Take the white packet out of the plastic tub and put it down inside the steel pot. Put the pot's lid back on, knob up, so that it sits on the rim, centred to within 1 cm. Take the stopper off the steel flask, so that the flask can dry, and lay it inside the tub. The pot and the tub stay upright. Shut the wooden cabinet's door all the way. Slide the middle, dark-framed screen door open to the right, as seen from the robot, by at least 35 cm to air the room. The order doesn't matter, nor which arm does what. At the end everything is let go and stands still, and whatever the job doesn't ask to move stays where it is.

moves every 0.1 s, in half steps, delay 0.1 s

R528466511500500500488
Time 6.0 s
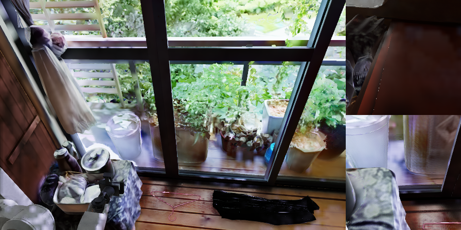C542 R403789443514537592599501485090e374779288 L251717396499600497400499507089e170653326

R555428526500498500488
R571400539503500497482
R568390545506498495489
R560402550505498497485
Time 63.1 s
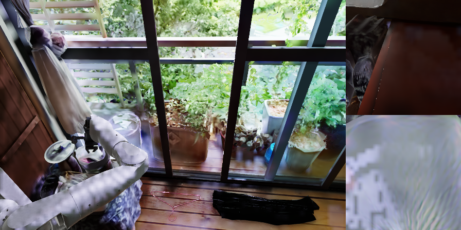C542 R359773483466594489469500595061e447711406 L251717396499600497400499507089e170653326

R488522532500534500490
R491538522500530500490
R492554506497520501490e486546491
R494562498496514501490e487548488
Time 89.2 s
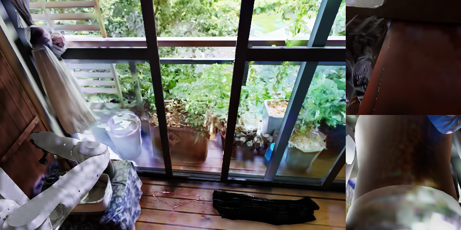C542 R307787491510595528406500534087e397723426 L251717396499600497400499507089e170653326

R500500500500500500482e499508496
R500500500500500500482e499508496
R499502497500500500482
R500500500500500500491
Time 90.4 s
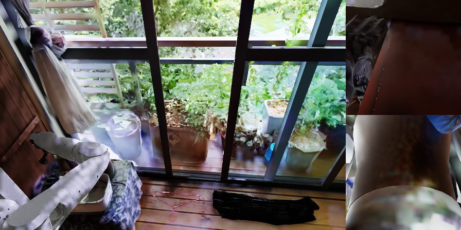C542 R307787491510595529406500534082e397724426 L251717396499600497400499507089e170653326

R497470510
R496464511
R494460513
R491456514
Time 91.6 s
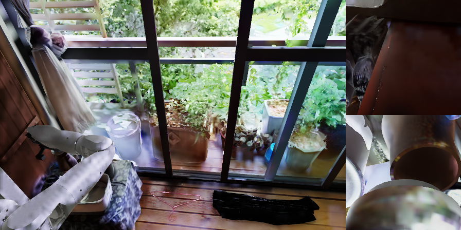C542 R314770486510596528406500533082e407714427 L251717396499600497400499507089e170653326

R547492471
R554494454
R546498473
R553502477
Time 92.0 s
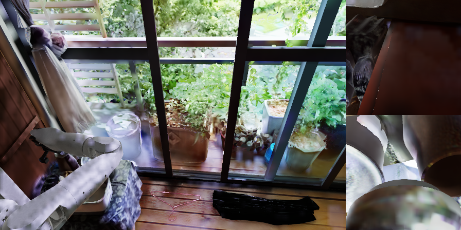C542 R321769479509595529405499532082e417713424 L251717396499600497400499507089e170653326

R556500468e558486476
R559502454e564486470
R543500470
R547494479
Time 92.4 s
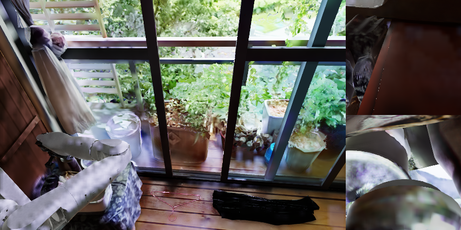C542 R332771471510596527405501532082e428712419 L251717396499600497400499507089e170653326

R555498471
R558504456
R546504473
R546514475494500500490
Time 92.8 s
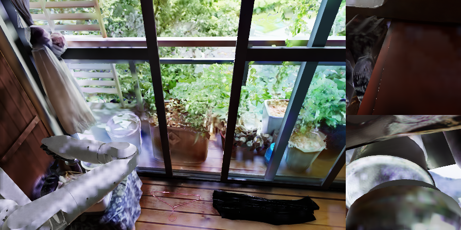C542 R341771465510595528405500533082e437712413 L251717396499600497400499507089e170653326

R550522468489496503490
R546524460487494502490
R552532462480494502490e539520456
R553540464474492502490e535524457
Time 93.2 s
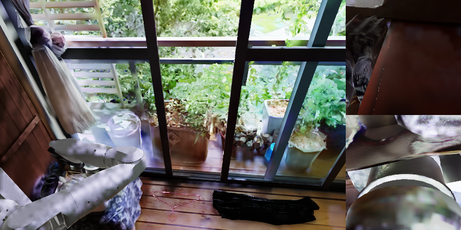C542 R349775458507597521404501529082e445713407 L251717396499600497400499507089e170653326

R546542468476492503490
R543546472477492501490
R540550473474490502490
R534544479478492503490
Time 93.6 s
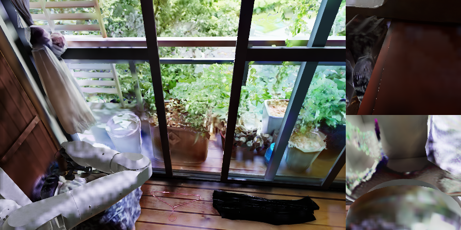C542 R358784451505600503402504521082e451716400 L251717396499600497400499507089e170653326

R526552483487496502490e508532475
R521562486491498501490e502542473
R516564482492498499490
R511566487
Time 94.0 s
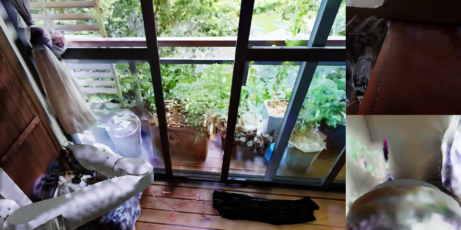C542 R363795448504600494402505517082e452722396 L251717396499600497400499507089e170653326

R503566499
R501558504e486546483
R499562502e483552480
R494574492
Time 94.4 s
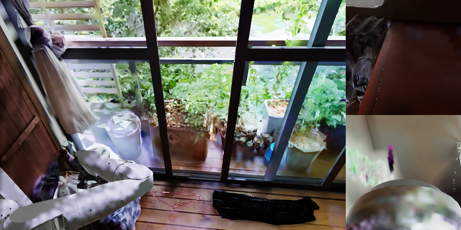C542 R365807448504600493402505517082e451728393 L251717396499600497400499507089e170653326

R497572489
R499566497
R497566501e480546483
R498558506e478546483
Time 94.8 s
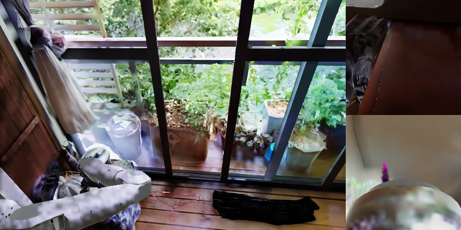C542 R365822447504600492402506517082e447736391 L251717396499600497400499507089e170653326

R495558494
R497554489
R498538499
R499520504
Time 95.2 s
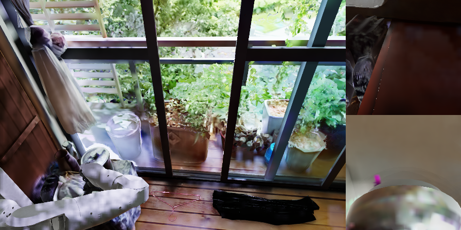C542 R365832446504600492402506517082e444742388 L251717396499600497400499507089e170653326

R498512508e492516493
R498514506e492518491
R496520499
R500516494
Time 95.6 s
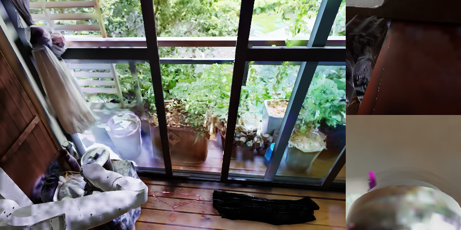C542 R365836448504600493402505517082e442745387 L251717396499600497400499507089e170653326

R498510499
R499510504
R498512506
R499512504
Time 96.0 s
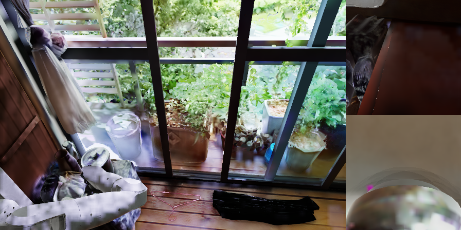C542 R365839447504600492402506517082e442746387 L251717396499600497400499507089e170653326

R499506504
hold
hold
hold
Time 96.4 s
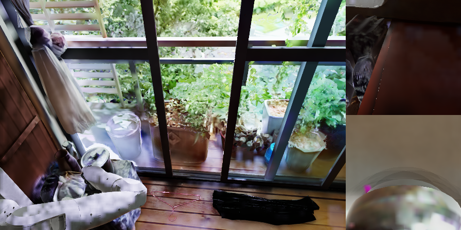C542 R365840447504600492402506517082e441746387 L251717396499600497400499507089e170653326

R499500502500500500514
R499500502500500500509
R499500502500500500507
hold
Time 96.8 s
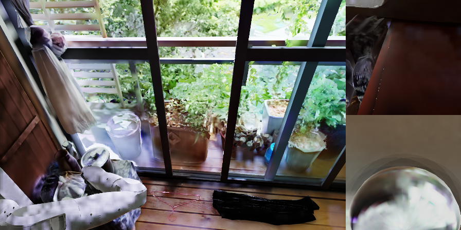C542 R365840447504600492402506517089e441747387 L251717396499600497400499507089e170653326

hold
hold
R499484504
R499466510
R498456514
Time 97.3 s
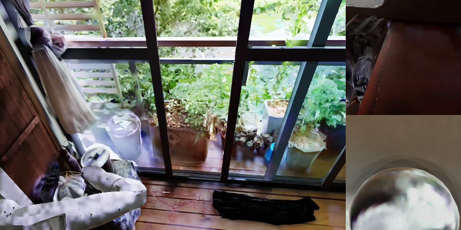C542 R364839447504600491402506517089e441746387 L251717396499600497400499507089e170653326

R498450520
R499430516
R501410509
R499392508
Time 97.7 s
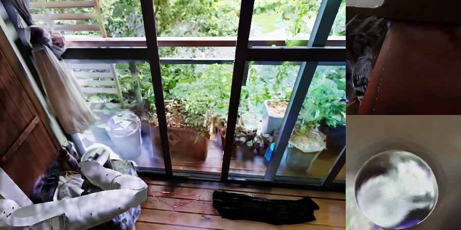C542 R362828448504599491401505516089e442743389 L251717396499600497400499507089e170653326

R499386508
R500384506
R501388504
R501388504
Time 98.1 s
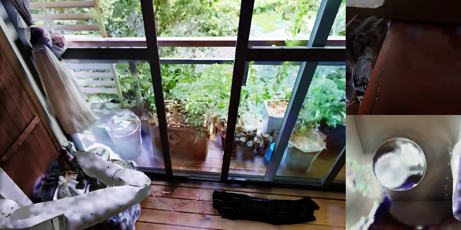C542 R362806448504600491401505516089e447735392 L251717396499600497400499507089e170653326

R499386504
R501430504
R502474507e510474509
R504502501e505486504
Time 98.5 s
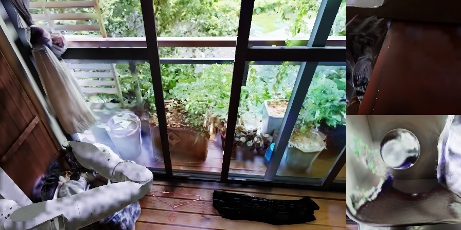C542 R361788450503600493401505516089e450728394 L251717396499600497400499507089e170653326

R504502499
R503496503
R503498503
hold
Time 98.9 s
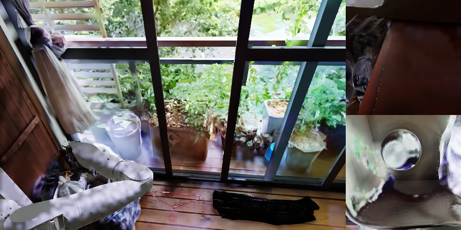C542 R362789449504600492401505516089e450727395 L251717396499600497400499507089e170653326

hold
hold
hold
hold
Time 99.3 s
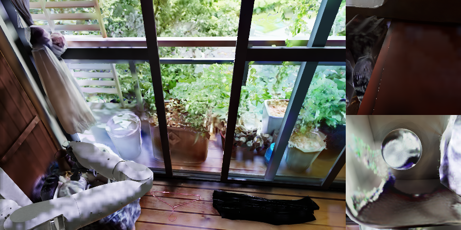C542 R362789449504600492401505516089e450727394 L251717396499600497400499507089e170653326

hold
hold
hold
hold
